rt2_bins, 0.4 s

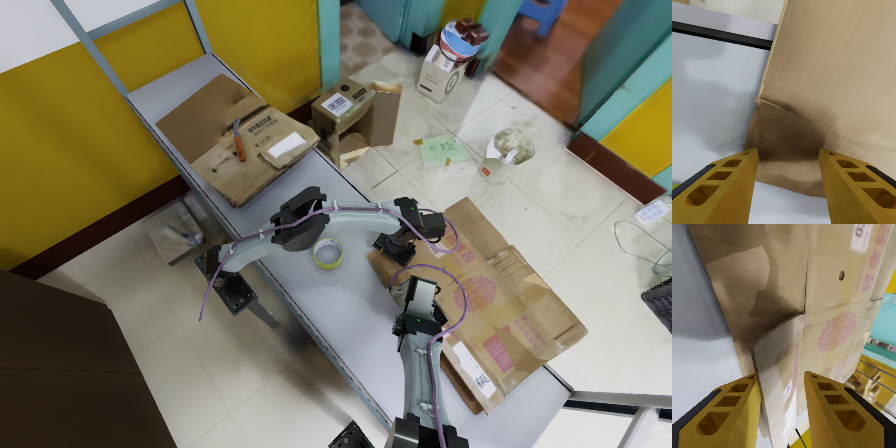R 339 -151 63, 49 -11 -86, 85 -18 50, 36. L 405 36 19, 1 0 -100, 19 -98 0, 55. Camera 63 -106 914, 29 33 -90, 75 -66 0

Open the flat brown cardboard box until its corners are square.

0 134 127 131 128 128 128 158 128 128 128 129 129 128 102
